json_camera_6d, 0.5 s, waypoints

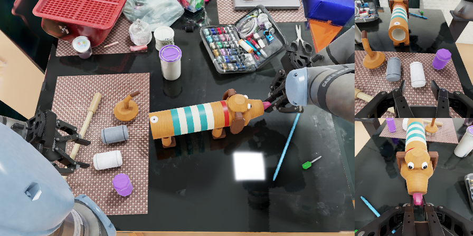R 251 -34 897, -55 48 68, -18 -86 47, 20. L -238 95 848, 70 29 65, 8 88 -48, 62. Camera 854, -2 -48 -88
{"right": {"position": [0.251, -0.034, 0.897], "rotation": [-0.818, -0.138, -0.558, -0.176, -0.864, 0.471], "gripper": 0.020}, "left": {"position": [-0.238, 0.095, 0.848], "rotation": [0.711, -0.383, -0.590, 0.076, 0.876, -0.477], "gripper": 0.062}}

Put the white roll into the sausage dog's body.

{"right": {"position": [0.251, -0.033, 0.897], "rotation": [-0.817, -0.139, -0.559, -0.176, -0.864, 0.472], "gripper": 0.000}, "left": {"position": [-0.218, 0.119, 0.884], "rotation": [0.678, -0.459, -0.574, 0.184, 0.862, -0.473], "gripper": 0.062}}
